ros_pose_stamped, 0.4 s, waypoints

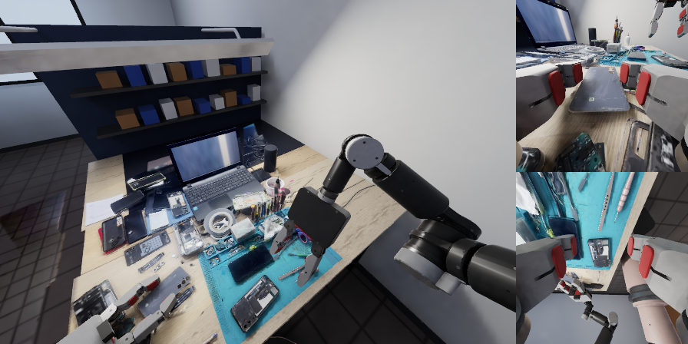R 334 -100 98, -26 34 -91, -81 -59 1, 105. L 296 306 29, 78 -60 -17, -61 -79 -3, 70. Base. Camera 77 1 691, 78 -1 -62, -2 -100 0
right_pose: {position: {x: 0.3335, y: -0.1001, z: 0.0977}, orientation: {x: -0.869, y: 0.444, z: 0.197, w: 0.093}}
right_gripper: {position: 0.1046}
left_pose: {position: {x: 0.2958, y: 0.3064, z: 0.0287}, orientation: {x: 0.719, y: -0.258, z: 0.615, w: 0.197}}
left_gripper: {position: 0.0705}
base: {forward: 0.0000, left: 0.0000, turn_left: 0.000}

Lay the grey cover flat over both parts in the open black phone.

right_pose: {position: {x: 0.3336, y: -0.0999, z: 0.0977}, orientation: {x: -0.869, y: 0.444, z: 0.197, w: 0.092}}
right_gripper: {position: 0.1059}
left_pose: {position: {x: 0.2735, y: 0.2537, z: 0.0292}, orientation: {x: 0.718, y: -0.258, z: 0.615, w: 0.197}}
left_gripper: {position: 0.0696}
base: {forward: 0.0000, left: 0.0000, turn_left: 0.001}
